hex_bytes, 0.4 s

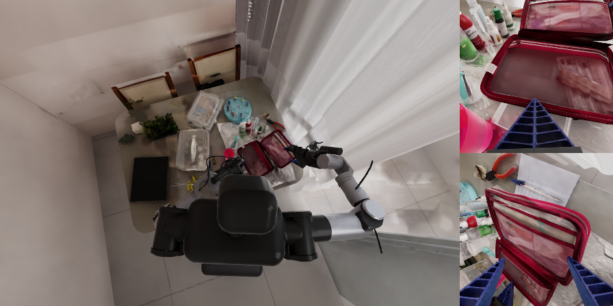R 343 1127 347, -41 80 44, 56 60 -58, 87. L 88 1183 315, 63 55 55, 67 -1 -75, 0. Camera 1237, 0 95 30, 100 0 0

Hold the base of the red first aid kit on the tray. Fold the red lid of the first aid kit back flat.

80C7F881972782C85A26F8008008008028017F7FF0
